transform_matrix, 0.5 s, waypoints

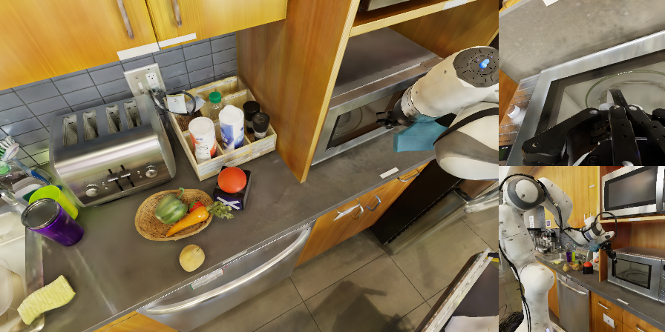R 502 -177 237, 32 -40 -86, 65 75 -11, 0. Camera 337 463 769, 46 -38 -81, -64 -77 0
matrix: -0.684 0.654 0.323 0.502 0.525 0.749 -0.404 -0.177 -0.506 -0.107 -0.856 0.237; gripper: 0.000

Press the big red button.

matrix: -0.752 0.579 0.314 0.509 0.453 0.801 -0.392 -0.101 -0.479 -0.152 -0.865 0.230
